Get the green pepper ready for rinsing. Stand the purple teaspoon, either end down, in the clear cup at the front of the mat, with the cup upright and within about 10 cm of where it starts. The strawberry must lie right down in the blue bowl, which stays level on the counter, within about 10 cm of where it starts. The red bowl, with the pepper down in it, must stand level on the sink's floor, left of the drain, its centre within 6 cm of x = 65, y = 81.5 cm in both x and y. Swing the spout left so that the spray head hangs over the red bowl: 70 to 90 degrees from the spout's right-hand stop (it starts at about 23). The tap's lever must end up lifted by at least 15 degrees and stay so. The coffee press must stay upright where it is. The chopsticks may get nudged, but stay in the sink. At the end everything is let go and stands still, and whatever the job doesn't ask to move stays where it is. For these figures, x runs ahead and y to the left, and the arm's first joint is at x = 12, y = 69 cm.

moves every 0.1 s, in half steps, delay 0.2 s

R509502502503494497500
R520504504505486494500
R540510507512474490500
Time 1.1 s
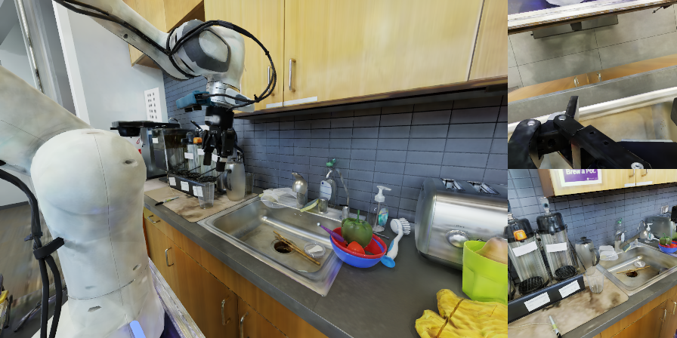C512 R470527369482598492442496581087e404444286

R555514510514464485500
R572520511519452482500
R582522515523442478500
R589524519525436478500
R592526520526434475500
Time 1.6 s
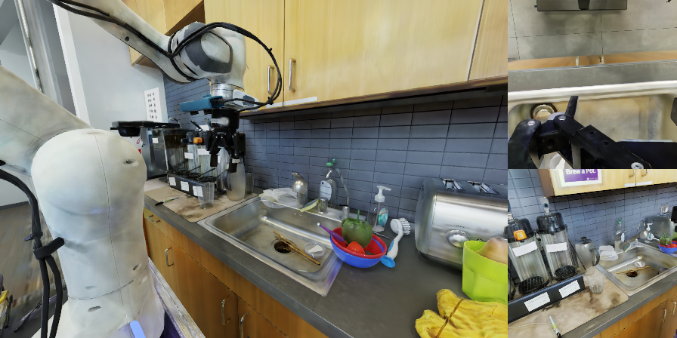C512 R480529371492600499425495566087e405444284

R590526521526434475500
R588526521524434476500
R579524520521440479500
R570520518519446482500
R555516517514458485500
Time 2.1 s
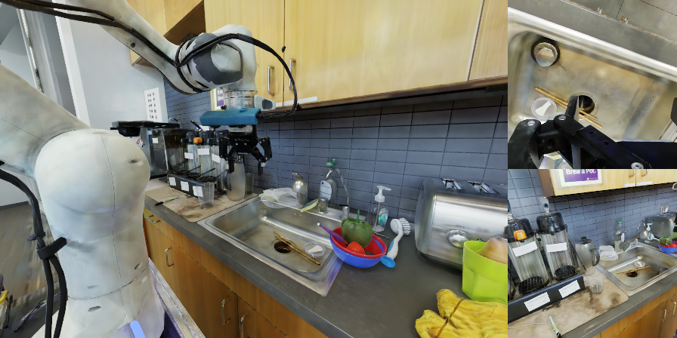C512 R496533374505599515405500531087e410444282

R544514514511468488500
R528510510506480492500
R517506509503486495500
R512504507501492498500
R510502505501494498500
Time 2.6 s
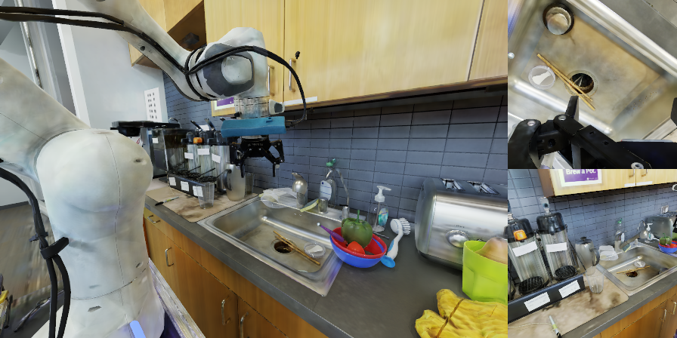C512 R503535376507597523401504514087e414443280

R510502505
R510502505
R507502504
R505502503
R504502501
